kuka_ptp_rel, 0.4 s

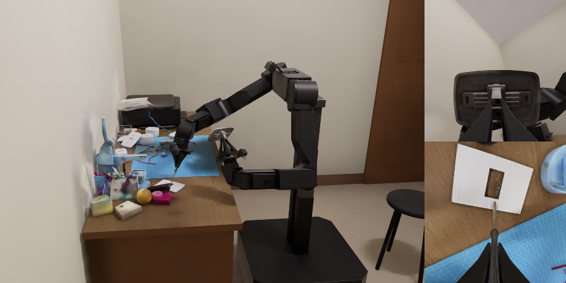R joints -63 -8 68 -45 -40 18 74, 554 115 78, 24 8 -97, 91 -36 20, 9. L joints 3 -23 3 88 11 -58 65, 350 224 235, 22 -53 82, -81 -57 -15, 10. Camera 561 1784 803, -10 -93 -34, -99 10 0

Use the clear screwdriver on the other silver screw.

R: PTP_REL {A1 -0.55, A2 0.18, A3 1.21, A4 -0.02, A5 -0.92, A6 -0.52, A7 -0.14}
R: GRIP(0.0)
L: GRIP(0.0)
